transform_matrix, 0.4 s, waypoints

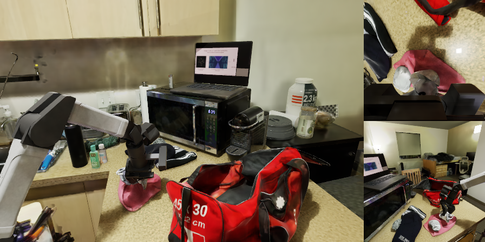R 434 158 77, 25 28 -93, -60 -71 -37, 43. Camera 115 -529 561, 61 72 -34, 75 -65 -4
matrix: 0.760 -0.599 0.251 0.434 -0.650 -0.708 0.278 0.158 0.011 -0.374 -0.927 0.077; gripper: 0.043

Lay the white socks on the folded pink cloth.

matrix: 0.777 -0.575 0.256 0.434 -0.630 -0.711 0.313 0.166 0.002 -0.404 -0.915 0.070; gripper: 0.039
